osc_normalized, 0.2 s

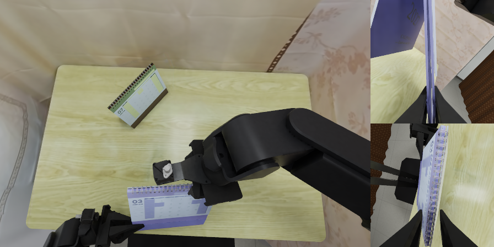R 393 -34 295, -37 42 -83, 93 22 -30, 25. L 284 96 158, 16 -99 1, -82 -13 56, 9. Camera 431 -21 671, 22 0 -98, 0 -100 0

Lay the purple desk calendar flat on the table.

[0.112, 0.009, -0.010, 0.108, 0.003, 0.014, 0.70, -0.048, 0.029, 0.038, -0.107, 0.166, 0.076, 1.00]
